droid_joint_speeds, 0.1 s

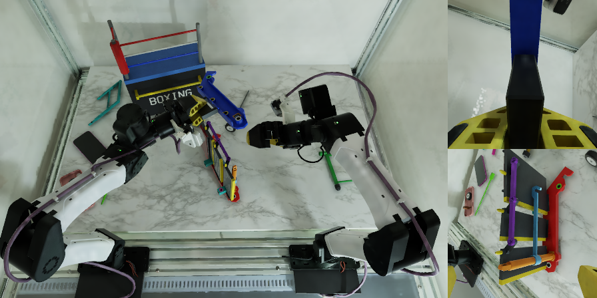R joints 19 73 69 -52 -38 14, 261 -115 247, 24 72 -65, 36 -69 -63, 92. L joints -27 72 45 31 32 72, 311 38 332, 50 -87 6, -22 -20 -95, 14. Camera -170 -5 946, 50 -1 -87, -1 -100 1

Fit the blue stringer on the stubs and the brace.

[0.00, 0.00, 0.00, 0.00, 0.00, 0.00, 0.01, 0.13, 0.02, -0.14, 0.05, 0.25, 0.49, 1.00]
